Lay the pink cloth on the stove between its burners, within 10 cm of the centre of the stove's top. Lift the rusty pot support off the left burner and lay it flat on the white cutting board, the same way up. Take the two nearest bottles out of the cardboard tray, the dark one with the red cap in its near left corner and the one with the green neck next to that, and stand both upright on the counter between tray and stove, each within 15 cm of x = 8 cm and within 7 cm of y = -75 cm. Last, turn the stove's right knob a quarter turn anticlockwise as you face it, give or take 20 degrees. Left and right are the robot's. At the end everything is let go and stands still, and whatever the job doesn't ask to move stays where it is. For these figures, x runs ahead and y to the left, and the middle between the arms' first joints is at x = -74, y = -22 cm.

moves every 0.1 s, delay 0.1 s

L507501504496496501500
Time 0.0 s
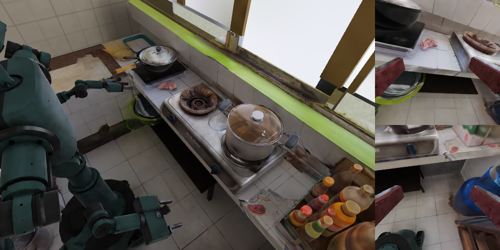C548 R491705317570562536544503410086e384688251 L411704512582537543554473420086e297696440

L515504506491492502500
L526505512485487502500
L533506517481483502500
L540504520478479502500
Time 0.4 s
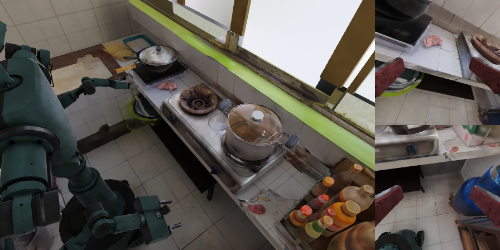C548 R491705317570562536544503410086e384688251 L419706517574547548566462435086e315698438

L544505522476477503500
L548503523475478503500
L547503523475477503500
L541501520479480503500
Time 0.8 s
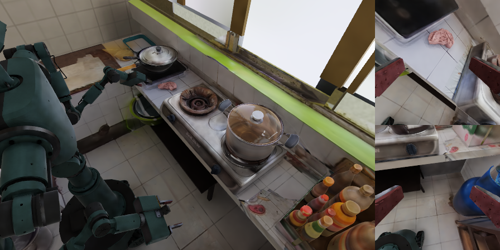C548 R491705317570562536544503410086e384688251 L436710527553570548584450479086e355692441

L536500518482483503500
L525500514487488502500
L518498510492492501500
L508499505496496500500
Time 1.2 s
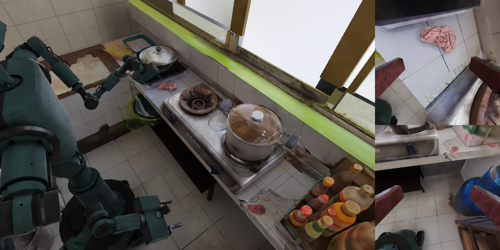C548 R491705317570562536544503410086e384688251 L450712534539583539587452514086e377680452

L502498502
hold
hold
hold
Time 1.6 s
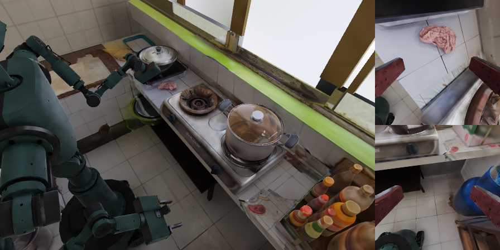C548 R491705317570562536544503410086e384688251 L451711534540583538586452515086e379678454

L504505500500495498461
L508509500500490495461
L514515499499483491476
L518519500499478488494
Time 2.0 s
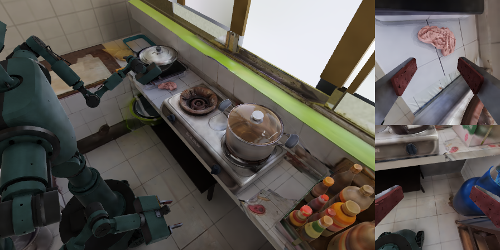C548 R491705317570562536544503410086e384688251 L454714535540581543581447526052e379678452

L521522500500474486500
L523524500499471485500
L524525503499474486500
L524524509500476487500
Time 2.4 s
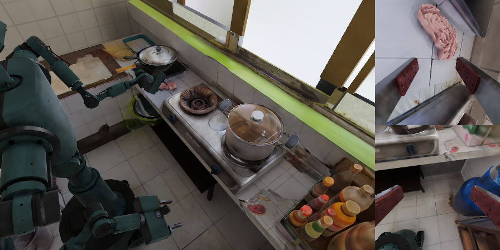C548 R491705317570562536544503410086e384688251 L464725535535573558545432558049e380676450

L520520518500487493500
L516515526
L511510522
L507505516
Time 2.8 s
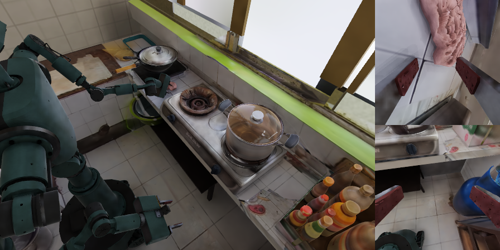C548 R491705317570562536544503410086e384688251 L471733542532571562533430563049e384673459

L504504509
L502506503
L501504502
hold
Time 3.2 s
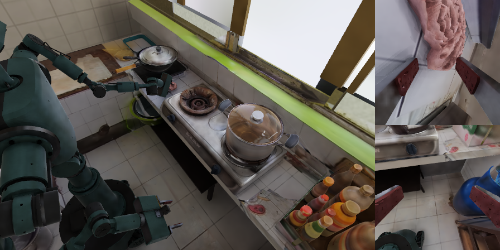C548 R491705317570562536544503410086e384688251 L473734545533571562533429562048e385671465

hold
hold
hold
L499502500500499500460
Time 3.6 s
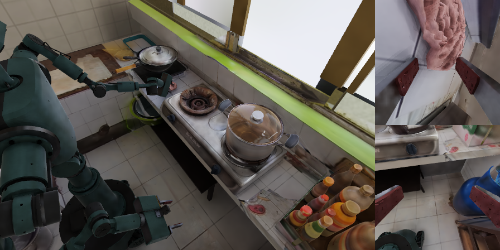C548 R491705317570562536544503410086e384688251 L473734545533571562533429562048e385671466

L499503501500499500460
L500502501501500500468
L500501499500500500478
L500501499500500500480
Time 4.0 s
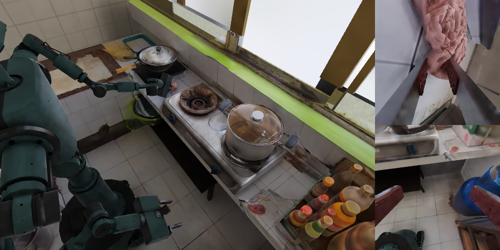C548 R491705317570562536544503410086e384688251 L473735546533570563533429562021e385671466

L500501500500500500480
L500500500500500500480
hold
hold
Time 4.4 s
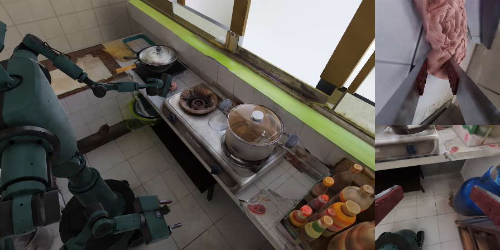C548 R491705317570562536544503410086e384688251 L473735546533570563533429562021e385671466

L500491500
L500482500
L500471499
L500462499
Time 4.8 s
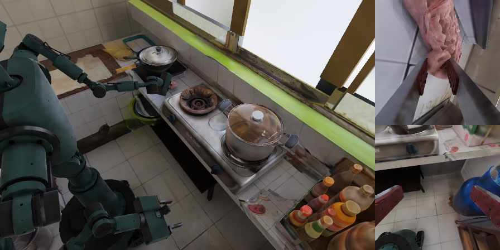C548 R491705317570562536544503410086e384688251 L473730546533571563533429562021e385671464

L501456497500504500490
L501452496500509500490
L502448494499514499490
L502447491499518499490
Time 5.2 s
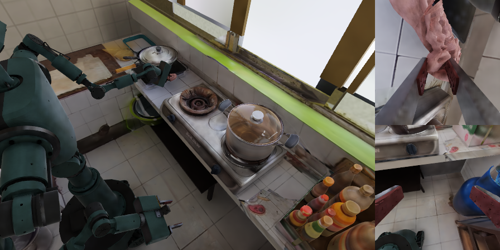C548 R491705317570562536544503410086e384688251 L473710545538571559541429558021e387669458

L502453492499517499490
L502460494499514499490
L501471496500510499490
L501479498500507499490
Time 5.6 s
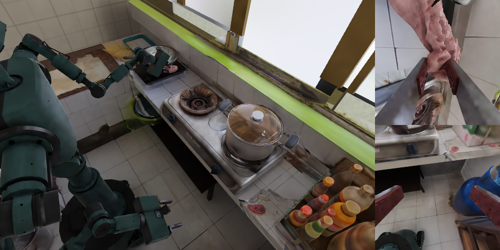C548 R491705317570562536544503410086e384688251 L473692542552571548553430547021e389667456

L501489499500503500490
L500496500
hold
hold
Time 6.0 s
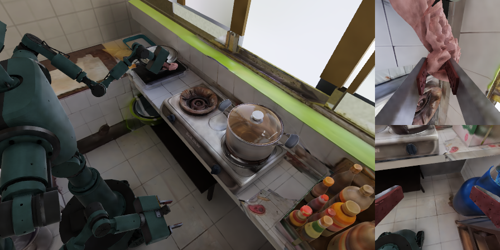C548 R491705317570562536544503410086e384688251 L473688541554571545555430545021e390666457

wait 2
L505498491500505499490
L510496482500509498490
L517494469500514496490
L522492459500519496490
L526490452500523495490
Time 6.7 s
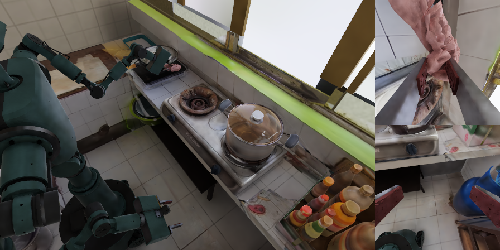C548 R491705317570562536544503410086e384688251 L480685529565568533560427532021e389667455

L528488448500525494490
L528488445500525495490
L528488446500525495490
L528490445500524495490
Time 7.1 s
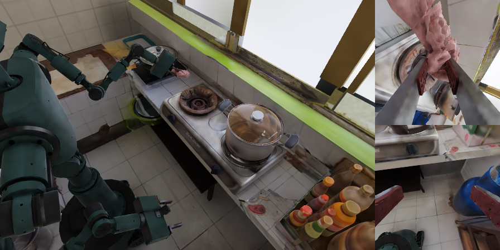C548 R491705317570562536544503410086e384688251 L491680508578563509562422511021e389667454

L528491445500522495490
L526494445500519496490
L525496444500516496490
L525499444500513497490
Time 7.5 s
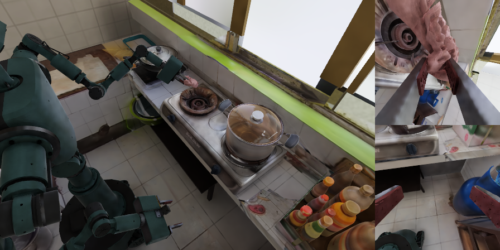C548 R491705317570562536544503410086e384688251 L502677484580558484557418491021e391665454

L524501444499511498490
L523503443500510498490
L522503443500509498490
L522503443500508498490
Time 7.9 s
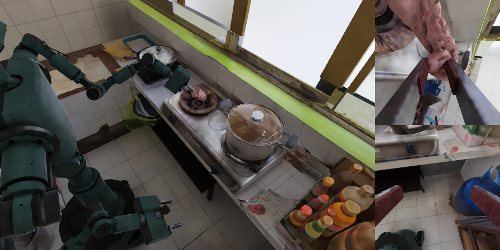C548 R491705317570562536544503410086e384688251 L513678459578555470552416482021e393661451

L523503444500508498490
L519513451500508499490
L515520460501506500490
L506527479501503501490
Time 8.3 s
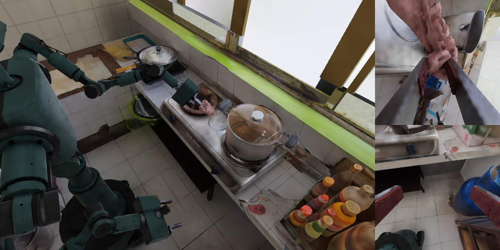C548 R491705317570562536544503410086e384688251 L522683436575554461548416476020e396656448

L499531496501501502490
L497534500501500502490
L497534502502500502490
L496533502501500503490
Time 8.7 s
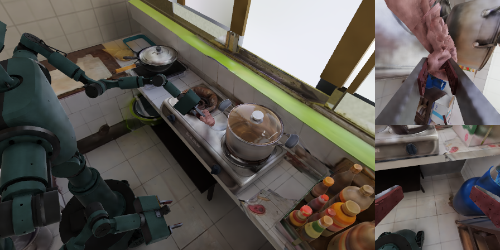C548 R491705317570562536544503410086e384688251 L522698432573557461550418473020e397655450

L496532502501500503490
L498525502
L498519502501500501490
L499510501
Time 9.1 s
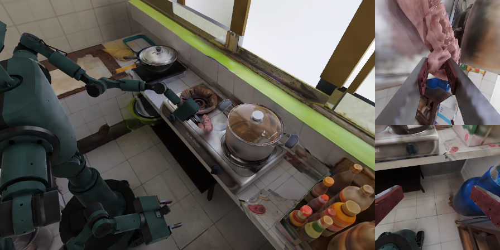C548 R491705317570562536544503410086e384688251 L521709433571559462552419472020e397655452

hold
hold
hold
hold
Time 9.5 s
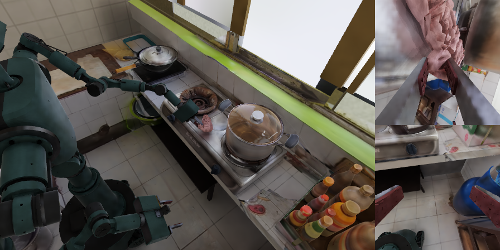C548 R491705317570562536544503410086e384688251 L520711433571560462552420472020e397655453

L500500501500500500527
L500501500500500500527
L500501500500500500518
hold
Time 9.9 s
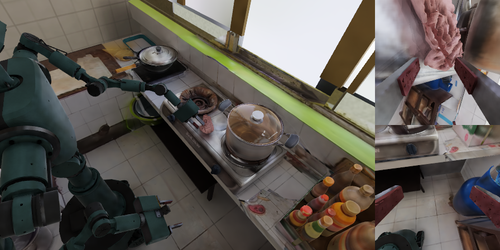C548 R491705317570562536544503410086e384688251 L521711433571559462552420472046e397655453

hold
hold
hold
L495493503
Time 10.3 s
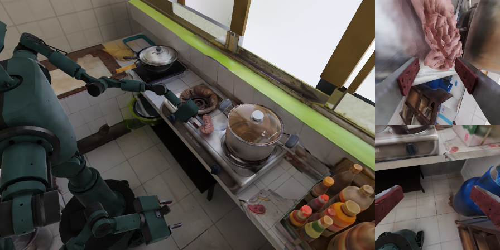C548 R491705317570562536544503410086e384688251 L521711433571559462552420472046e397656453

L490485505
L482479510
L476473513501500501500
L476481528508498505500
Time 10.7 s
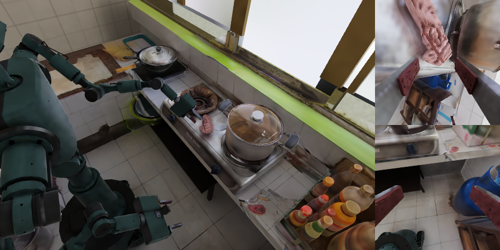C548 R491705317570562536544503410086e384688251 L515702438571560463552420471046e393662449

L476489542513497509500
L478493551517496511500
L479497555519495512500
L481497557519495511500
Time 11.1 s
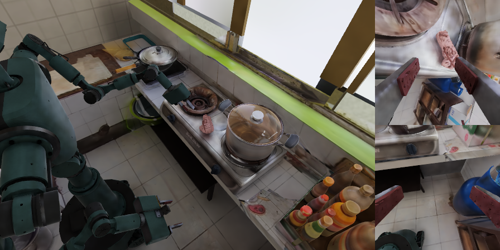C548 R491705317570562536544503410086e384688251 L504698459561577483566438457046e392663450

L481497557520495512500
L480496557520495512500
L480496557519496512500
L483497550517496510500
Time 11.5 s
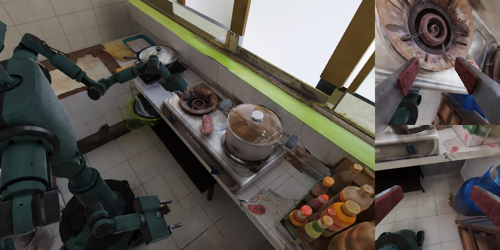C548 R491705317570562536544503410086e384688251 L495697483546588512578466448046e395660458

L486496543514496508500
L490497530510498506500
L493498521507499504500
L496499510503499502500
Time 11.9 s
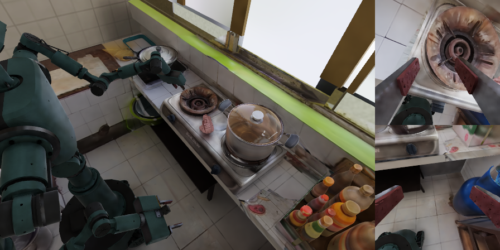C548 R491705317570562536544503410086e384688251 L491696497538589527582481447046e396657463

L499500503
hold
hold
L505507505501504500500
L509514510502508499500
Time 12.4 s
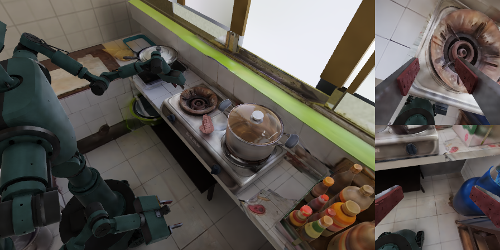C548 R491705317570562536544503410086e384688251 L491696499537588529582483446046e396657465

L514522518502512499500
L518528522502516499500
L515527518501511499500
L513523512501505499500
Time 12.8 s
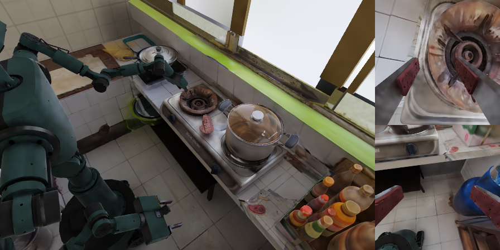C548 R491705317570562536544503410086e384688251 L497706506543587524570485431046e396656471

L510518508
L507513505
L504506502
hold
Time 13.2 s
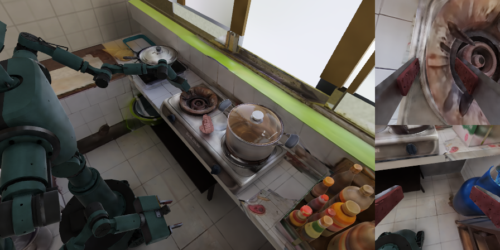C548 R491705317570562536544503410086e384688251 L501714508544587523568485428046e397652475

hold
hold
hold
L501500500500500500460
L501501500500500500460
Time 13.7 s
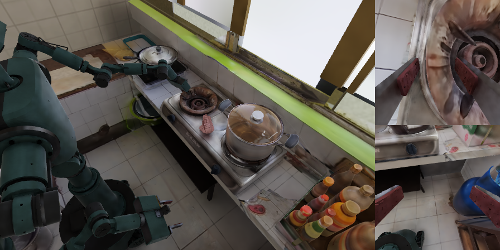C548 R491705317570562536544503410086e384688251 L501714508545587523568484428031e397651475

L500501501500500500470
L500501500500500500471
L500500500500500500471
L500500501500500500471
hold
L500491500
L500481500
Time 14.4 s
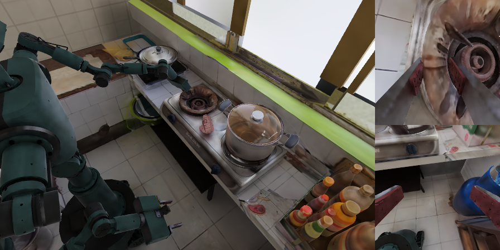C548 R491705317570562536544503410086e384688251 L501713508544587523568485428030e397651475

L498472500
L496466499
L491464499
L485465499
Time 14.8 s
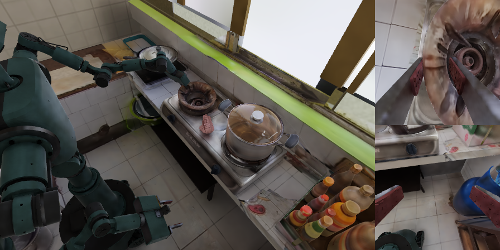C548 R491705317570562536544503410086e384688251 L498700509543587523568486428029e397652474

L487474498
L491483498
L496492500
L500498500
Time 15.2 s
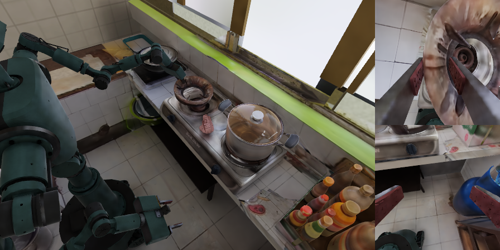C548 R491705317570562536544503410086e384688251 L494692509543587523568485428029e396654474

hold
hold
hold
hold
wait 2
